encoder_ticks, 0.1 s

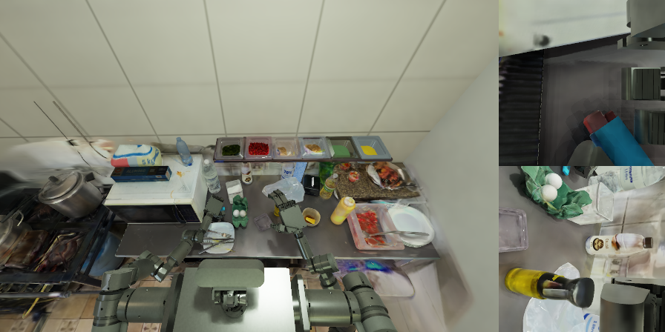R joints -116 92 -134 142 120 9 35, 406 -160 342, 44 45 -78, -90 18 -40, 122, tips -60 -29 152, -100 -166 147, -78 -189 142, -6 -90 63. L joints -111 -84 -59 46 -34 21 -136, 591 226 23, 5 24 -97, 98 15 9, 22, tips -56 91 120, -60 123 119, -30 131 118, -11 105 33. Camera -55 -61 1267, 64 3 -77, 2 -100 -3
728,3093,519,3659,3414,2147,2449,122,-60,-29,152,-100,-166,147,-78,-189,142,-6,-90,63,780,1091,1377,2572,1656,2282,504,22,-56,91,120,-60,123,119,-30,131,118,-11,105,33

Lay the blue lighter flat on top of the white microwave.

731,3092,518,3655,3414,2149,2449,124,-60,-30,151,-100,-166,147,-78,-189,142,-6,-90,64,782,1088,1375,2569,1658,2290,505,21,-57,90,120,-60,123,119,-30,131,118,-11,105,32
